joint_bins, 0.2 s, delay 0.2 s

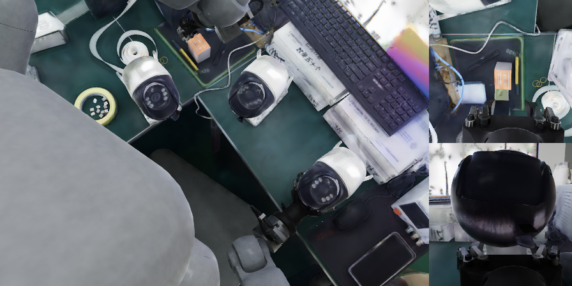R joints -69 48 -29 90 23 38 67, 412 -275 43, 97 -22 -10, -22 -97 -1, 80. L joints 124 81 -55 -92 -46 32 41, 495 217 162, 12 32 -94, -94 34 0, 54. Camera 104 -115 1075, 19 13 -97, 57 -82 0

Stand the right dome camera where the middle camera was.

128 127 128 129 128 128 128 113 128 128 128 128 128 128 128 157
